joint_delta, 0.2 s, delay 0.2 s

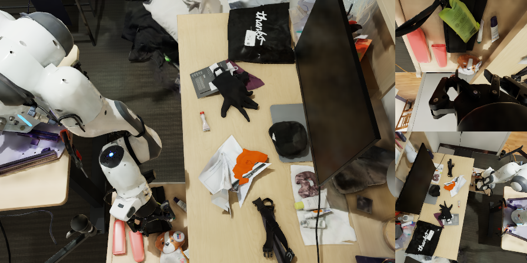R joints -41 46 3 -123 32 202 8, 434 -459 36, 26 -43 -86, 96 23 18, 78. Camera 524 -660 1140, 6 44 -90, 99 -10 1

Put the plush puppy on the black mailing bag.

R491516505516492502500499
